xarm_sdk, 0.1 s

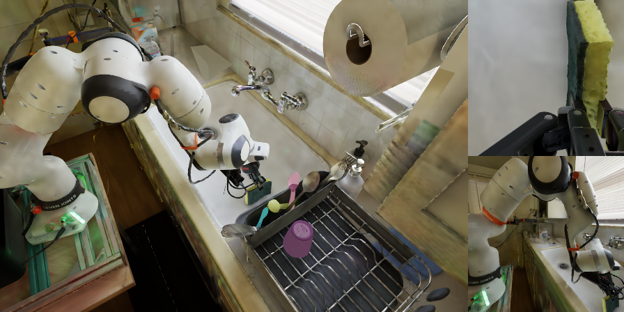R 616 -196 59, 23 -27 -93, -1 96 -28, 14. Camera 226 -662 934, 33 56 -76, 86 -51 0
arm.set_servo_cartesian([616.3, -195.6, 58.6, -163.1, 12.8, -175.4])
arm.set_gripper_position(133)

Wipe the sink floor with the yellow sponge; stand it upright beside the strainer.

arm.set_servo_cartesian([612.8, -121.0, 49.9, -166.3, 10.8, -177.1])
arm.set_gripper_position(0)
